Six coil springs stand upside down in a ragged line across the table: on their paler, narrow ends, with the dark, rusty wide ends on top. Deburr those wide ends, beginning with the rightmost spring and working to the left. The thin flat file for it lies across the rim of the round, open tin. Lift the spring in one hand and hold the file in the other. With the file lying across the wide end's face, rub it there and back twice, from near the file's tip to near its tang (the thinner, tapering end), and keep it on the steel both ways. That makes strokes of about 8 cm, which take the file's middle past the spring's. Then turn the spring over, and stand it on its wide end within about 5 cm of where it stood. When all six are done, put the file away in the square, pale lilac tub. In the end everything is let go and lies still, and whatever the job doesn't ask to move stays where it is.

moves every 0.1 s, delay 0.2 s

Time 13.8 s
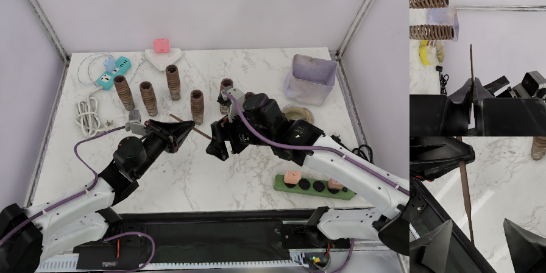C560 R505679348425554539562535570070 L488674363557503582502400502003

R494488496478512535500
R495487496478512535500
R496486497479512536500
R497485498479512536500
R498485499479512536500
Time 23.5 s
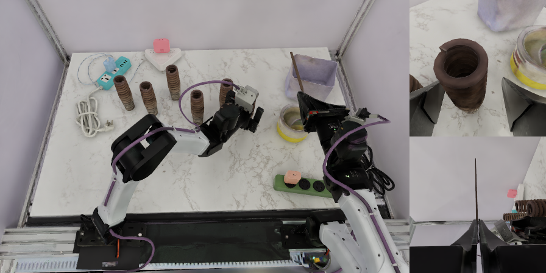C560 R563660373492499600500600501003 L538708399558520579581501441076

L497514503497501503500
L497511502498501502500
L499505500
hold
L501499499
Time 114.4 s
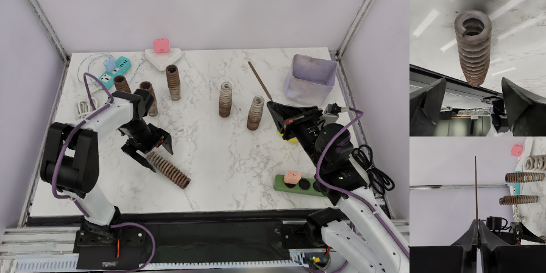C560 R541659365463500593500600500003 L462720351520596482564501577076

L503502498
L505506496
L511514491
L517522487
L519528486
L519528490
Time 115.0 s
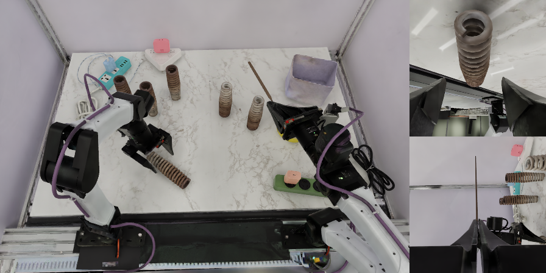C560 R541659365463500593500600500003 L463722350520596481563502578076

L513528497
L509528500
L506525501
L504521501
L504515500
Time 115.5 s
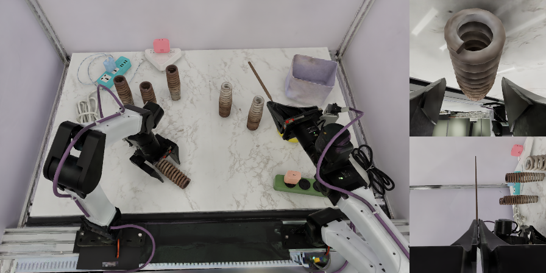C560 R541659365463500593500600500003 L467730346520596482563502578076

L503511499
L503509497500502501460
L502508496499502501460
L502508495499502501460
L501508496499502501460
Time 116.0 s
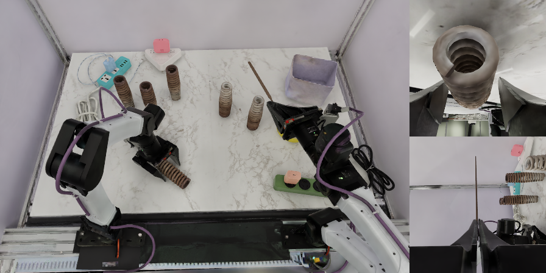C560 R541659365463500593500600500003 L468733347521596483562500578056

L501508496499502501460
L501508496499502501460
L500507495
L500507495
L501497495498501500490
L503487495
L505465496499502499490
L507443498501503498490
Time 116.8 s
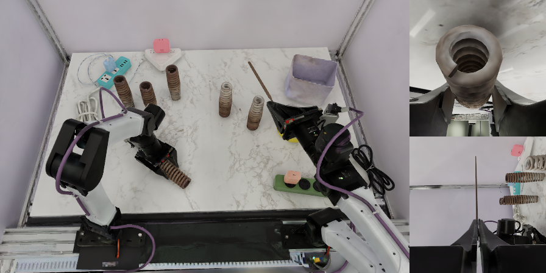C560 R541659365463500593500600500003 L468733347521596483563500578047

L508432508509506498490
L510428516518510498490
L512442521526517500490
L512456525532521502490
L513465532537525503490
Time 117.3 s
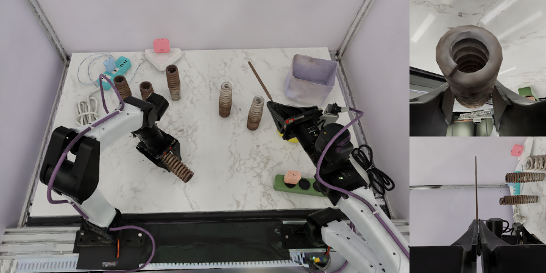C560 R541659365463500593500600500003 L472718349521597489568494573047

L515465540543526503490
L518461550548527501490
L521456555551527500490
L522454556552526499490
L521455555553526499490
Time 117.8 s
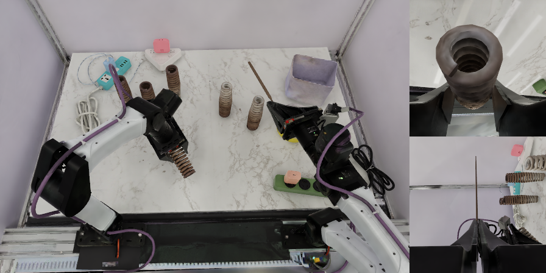C560 R541659365463500593500600500003 L477711355517597518587477544047

L521454554553526500490
L522449556554526499490
L524442559556525498490
L525436560558525497490
L522430561559524496490
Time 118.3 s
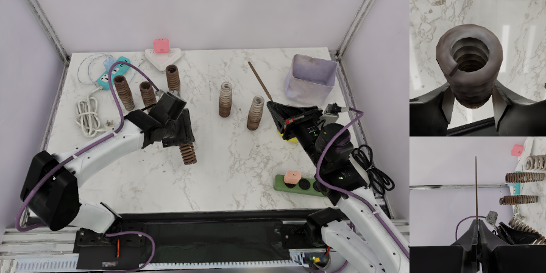C560 R541659365463500593500600500003 L483707366527582551595469499047

L519425562560524496490
L520421561559523495490
L522419559558523494490
L528425560552519493490
L533434559545516493490
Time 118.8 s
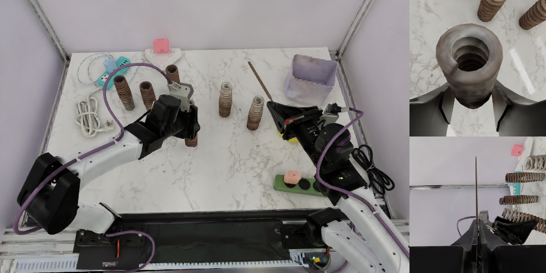C560 R541659365463500593500600500003 L488703378543558569590481460047

L537447556535511493490
L539449555529507491490
L536444552527503489490
L533440548526502487490
L524445537525501486490
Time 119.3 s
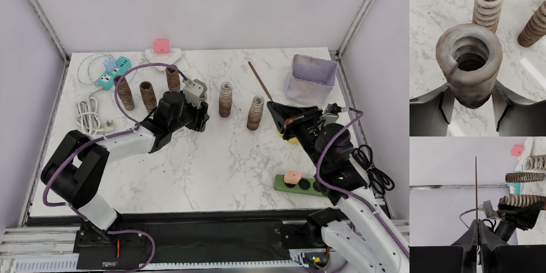C560 R541659365463500593500600500003 L497706393556542572580497440047

L517452531523500487490
L514458526522500487490
L511463523521500488490
L509469520520500489490
L508475518518500490490
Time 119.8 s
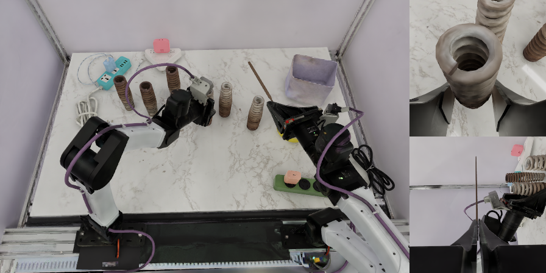C560 R541659365463500593500600500003 L502709400557537574580498439047

L507475517517500491490
L507474517516500491490
L505474514514500493490
L503477511511500495490
L501483509508500497490
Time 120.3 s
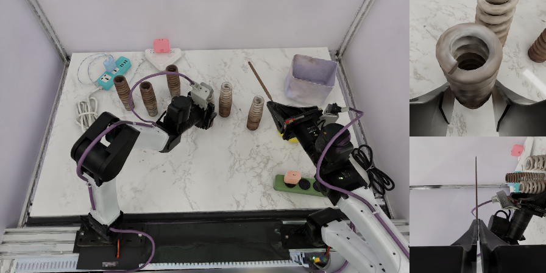C560 R541659365463500593500600500003 L503715401558532575579498439047

L500489507506500498490
L499496505504500500490
L497503502501500501490
L497502503
L497502503
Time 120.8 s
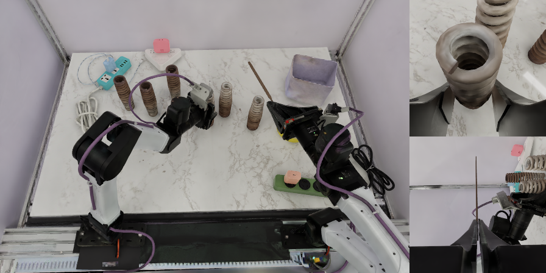C560 R541659365463500593500600500003 L503715401558531575579499439047

L498502503501500501524
L498502502502500501524
L498502503502500502523
L499498503
L501490505504500499500
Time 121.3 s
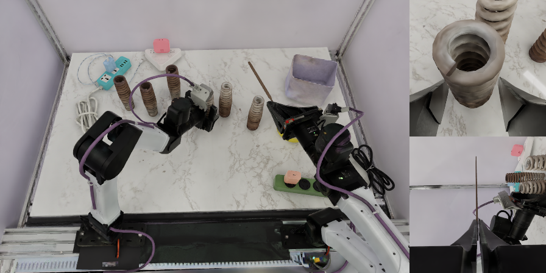C560 R541659365463500593500600500003 L503717401558532575579499439068

L502488505504500498500
L502488505503500498500
L497486498503500498500
L493484492503500498500
L480478478503499498500
L469472466503499498500
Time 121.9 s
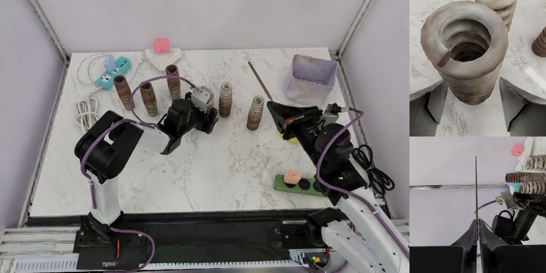C560 R541659365463500593500600500003 L502719400558534574579500439069

L463468469504493497500
L463469478504487497500
L465479497503477498500
L465492508501469500500
L466497517500463500500
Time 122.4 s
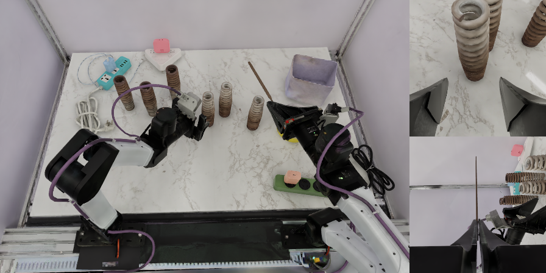C560 R541659365463500593500600500003 L493708390556528578581501442069

L466498519500460499500
L465494523501457498500
L465491527502456498500
L465489527503456498500
L464490526503457498500
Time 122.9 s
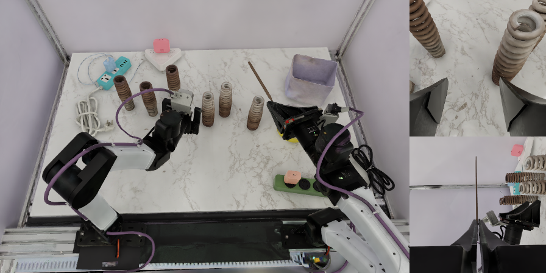C560 R541659365463500593500600500003 L483706395523526594597503475069

L467496528502466498500
L472502531501475499500
L479505522500484500500
L483504514499489500500
L487501505499492499500
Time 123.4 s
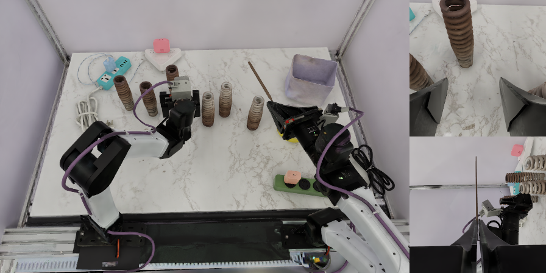C560 R541659365463500593500600500003 L476703406489522597599502511069

L492497503500494499500
L492497503500494499500
L492496503500494499500
L493497503500495499500
L494499502500497500500
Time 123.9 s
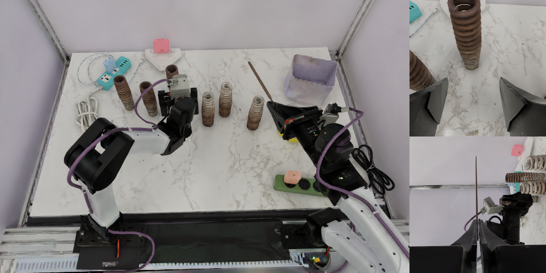C560 R541659365463500593500600500003 L474704407484522596599502515069

L496501501
hold
hold
hold
hold
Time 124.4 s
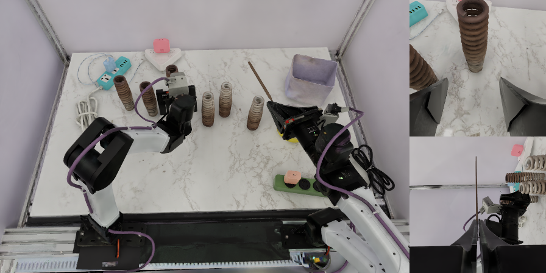C560 R541659365463500593500600500003 L472704408481522596598502519069

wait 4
L500503505
L499506510
L497511523500499500500
L497513535
L498511542502498498500
L498509543502498498500
L499504539503497498500
L499500537503496498500
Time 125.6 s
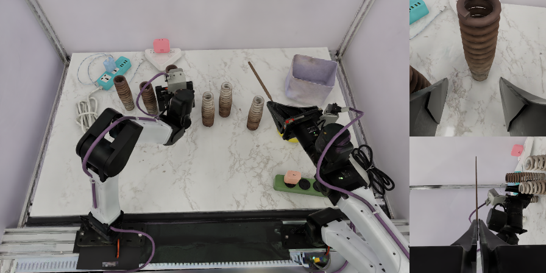C560 R541659365463500593500600500003 L468711418476524594597504524069

L499499529502496499500
L499499523501496499500
L499501512
L499501505
L498502501
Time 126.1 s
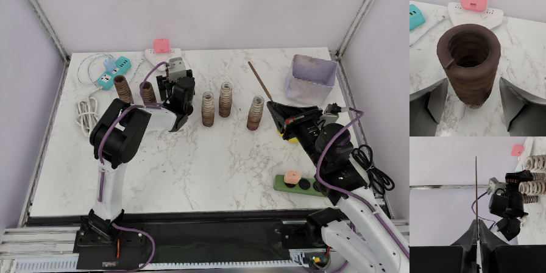C560 R541659365463500593500600500003 L467712430471522593596501529069

L498501500
hold
hold
hold
hold
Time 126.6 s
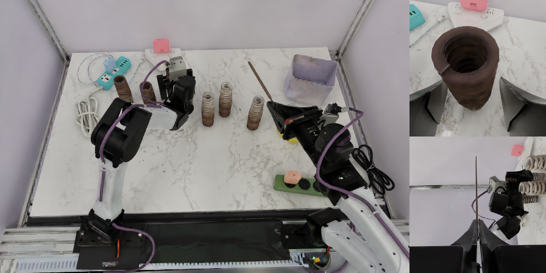C560 R541659365463500593500600500003 L467712431471523593595502530069

hold
hold
hold
L500500501501500500460
L500499501501500500460
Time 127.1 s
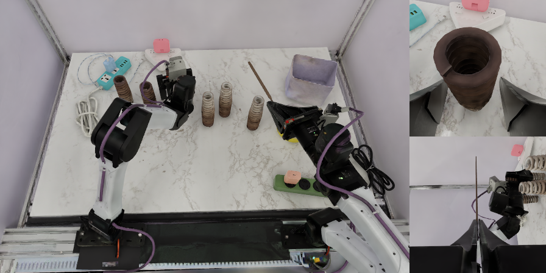C560 R541659365463500593500600500003 L467712431470523592595502531069

L500499501501500500460
L500499500500500500460
L500499500500500500460
L500499500501500500460
hold
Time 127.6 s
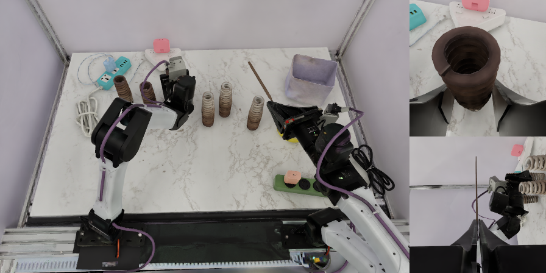C560 R541659365463500593500600500003 L467712431470523592595502531047

hold
L501490502502500499490
L501481503504500498490
L501465504505499498490
L502449505507499497490
L502434498508499496490
L502418491511499494490
L504412472512500493490
L507412455513501492490
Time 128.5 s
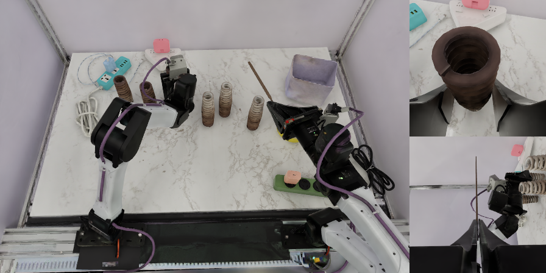C560 R541659365463500593500600500003 L467711431469526592595505531047

L510428443512509493490
L515449437509517495490
L518468441506526498490
L522474447505534498490
L526473450506539498490
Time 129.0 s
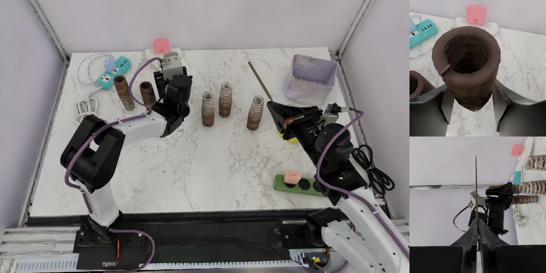C560 R541659365463500593500600500003 L468692414477521595597500524047

L530469450507542497490
L532469448508543496490
L532472447507544497490
L531478445505544498490
L529483443503545499490
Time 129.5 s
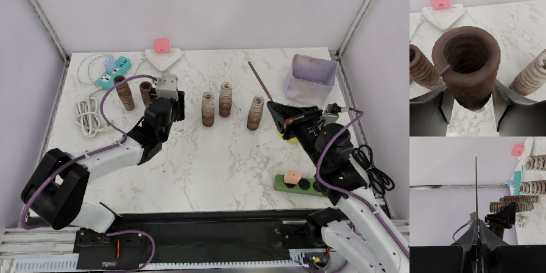C560 R541659365463500593500600500003 L473691394515524596599501484047

R494500499500497500498 L526487449502539499490
R487501497500495500498 L523491455502534499490
R471501493500488500498 L519492469503525499490
R456499488501481501498 L515492480503517498490
R444498485501476501498 L511489488505511497490
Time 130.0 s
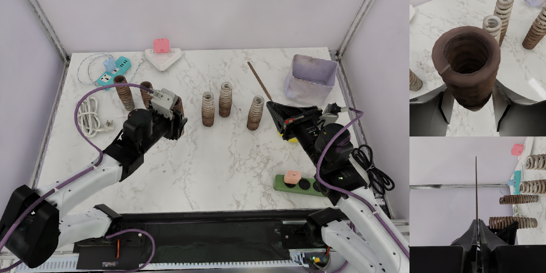C560 R540659365462500592500600500003 L479690378551527582585500447047

R439494483502473502498 L509484492506508496490
R440489481504474503498 L508482494507507496490
R442486479505475504498 L507481495507506496490
R451485477505480504498 L506482496507505496490
R458487476505484504498 L504484498506503496490
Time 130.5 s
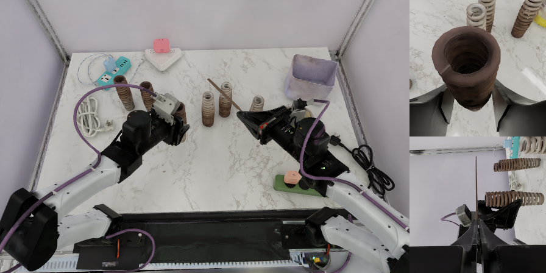C560 R519664361437506577503600495003 L481692374558530576580499440047

R469489476505491504498 L503489501505501497490
R475492476504496504498 L502493502503500498490
R482494481504499503498 L501497502
R489498488503502502498
R497501498502504501498
